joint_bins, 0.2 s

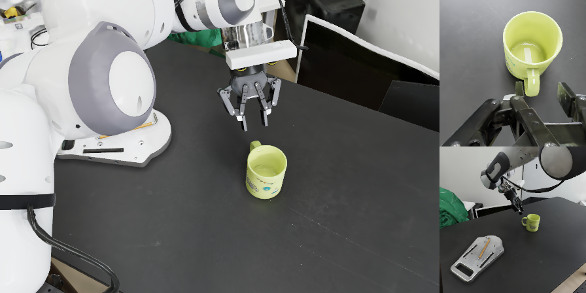R joints 25 59 -31 -67 4 94 -43, 635 -22 124, -43 -38 -82, -68 73 1, 43. Camera 71 -215 876, 52 25 -82, 44 -90 0

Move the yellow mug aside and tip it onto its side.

130 129 125 128 131 128 127 128
